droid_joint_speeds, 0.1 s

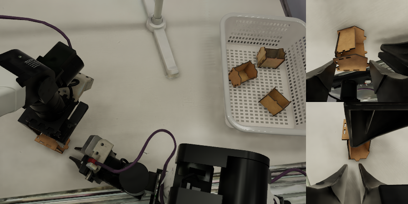R joints 76 123 33 84 13 1, 149 131 43, 45 88 -11, 89 -46 0, 21. L joints -32 90 60 -60 0 -6, 190 184 73, -1 1 -100, -45 -89 0, 60. Camera 21 5 719, 37 -9 -93, -2 -100 9

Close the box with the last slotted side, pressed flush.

[0.00, 0.00, 0.00, 0.00, 0.00, 0.00, 0.77, -0.01, 0.00, 0.01, 0.00, 0.00, -0.01, 0.43]
